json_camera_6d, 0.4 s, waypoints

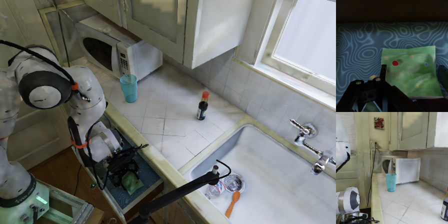R -178 349 1048, 44 85 30, -73 53 -43, 76. Camera 827, 1 -70 -72
{"arm": {"position": [-0.178, 0.349, 1.048], "rotation": [0.524, 0.026, -0.851, -0.729, 0.530, -0.433], "gripper": 0.076}}

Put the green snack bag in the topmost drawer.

{"arm": {"position": [-0.189, 0.354, 1.050], "rotation": [0.526, 0.032, -0.850, -0.726, 0.538, -0.429], "gripper": 0.076}}
